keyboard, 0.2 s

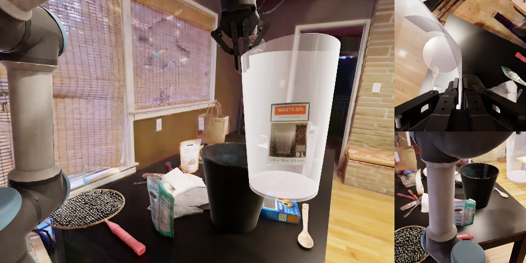R 99 -39 526, 15 99 -1, -98 15 13, 5. Camera 523, 1 22 98, 100 -3 0

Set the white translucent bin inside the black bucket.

> a14 r1 w56 q8 x5
